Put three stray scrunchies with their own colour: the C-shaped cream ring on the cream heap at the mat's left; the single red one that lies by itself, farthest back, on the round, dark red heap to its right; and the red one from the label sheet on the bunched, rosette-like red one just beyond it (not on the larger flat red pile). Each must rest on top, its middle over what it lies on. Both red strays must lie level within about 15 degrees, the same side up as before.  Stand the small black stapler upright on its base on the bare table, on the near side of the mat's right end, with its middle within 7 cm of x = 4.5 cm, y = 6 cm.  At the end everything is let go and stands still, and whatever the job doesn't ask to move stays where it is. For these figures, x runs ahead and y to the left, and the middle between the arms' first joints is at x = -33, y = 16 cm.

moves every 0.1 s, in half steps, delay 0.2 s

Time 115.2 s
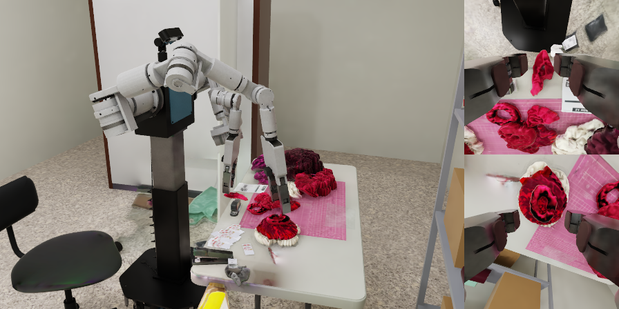C521 R545691619516599503480500598101e457544602 L491717713490600502527500596068e502662771

L495508504501498502500e510498509
L499504503
L500504500
L500506500
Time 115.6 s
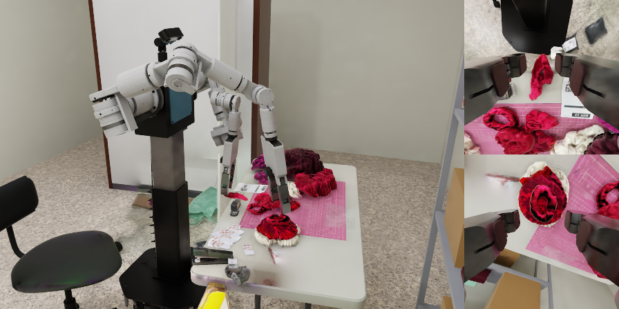C521 R545691619516599503480500598101e457544602 L489719714489599502526501597068e502663772

L501508502
L500508500
L500506500
L500504500
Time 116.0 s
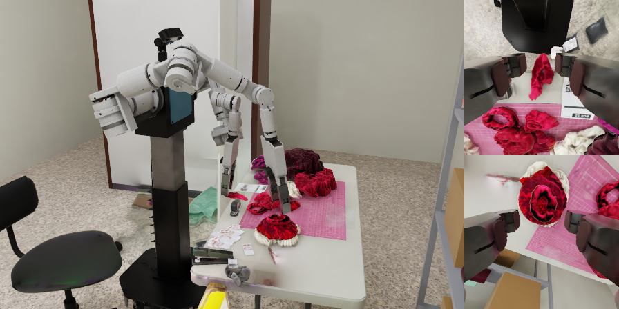C521 R545691619516599503480500598101e457544602 L490720714490599502525501597068e502663773

L500504500
L502504499
L502504499
L501504502
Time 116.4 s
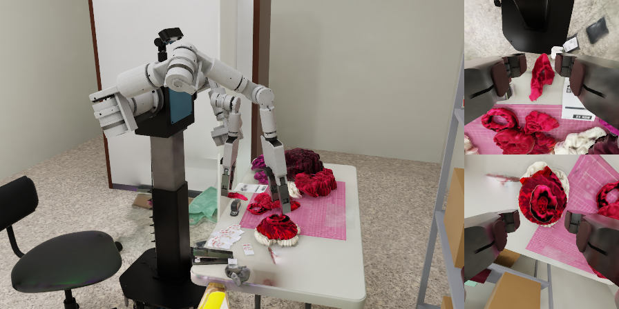C521 R545691619516599503480500598101e457544602 L490721714489599502525501597068e502664774

L501504502
L500504500
L500504500
L500504500
